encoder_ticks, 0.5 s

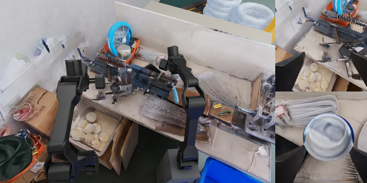R joints 2 121 99 -35 18 25, 532 -262 98, 53 -29 -80, -48 -88 0, 73. L joints 0 70 72 -45 0 1, 350 230 259, 74 0 -68, -1 -100 -1, 86. Camera -158 18 891, 56 -3 -83, -5 -100 1
2075,3423,3170,1654,2254,2338,73,2045,2847,2872,1538,2044,2055,86

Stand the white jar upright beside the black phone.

2076,3423,3176,1645,2255,2339,86,2061,2845,2830,1543,2025,1972,86
